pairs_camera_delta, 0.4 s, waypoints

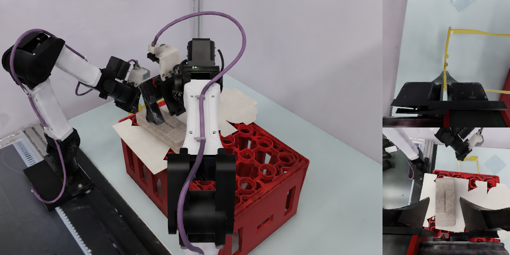R -70 -46 865, -60 3 80, 70 -45 55, 87. L -202 -63 1267, 41 19 89, 80 41 -45, 4. Camera 817, 1 -76 -65

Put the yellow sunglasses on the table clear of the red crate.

R: position x=+0 y=+2 z=+1 rotation rx=-0.3 ry=+0.0 rz=+0.0 | L: position x=+0 y=+9 z=+5 rotation rx=-0.2 ry=+0.8 rz=-0.1 grip=-4
